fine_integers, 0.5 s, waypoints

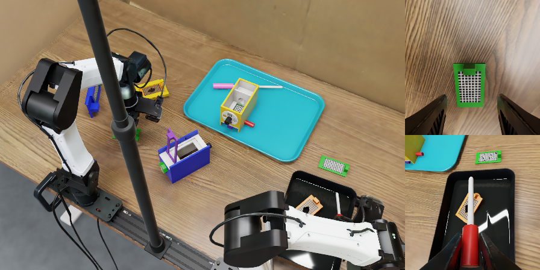R 206 -371 182, 63 36 -69, 24 -93 -27, 15. L 252 273 75, -1 1 -100, -91 -41 1, 49. Camera -259 -285 1067, 48 29 -83, 51 -86 -1
20629,-37102,18164,-26014,-1820,-10143,1471,25216,27301,7470,26390,-17012,-210,4866

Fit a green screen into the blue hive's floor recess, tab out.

20638,-37085,18149,-26017,-1831,-10163,0,25773,26925,1738,26340,-17152,-125,4410
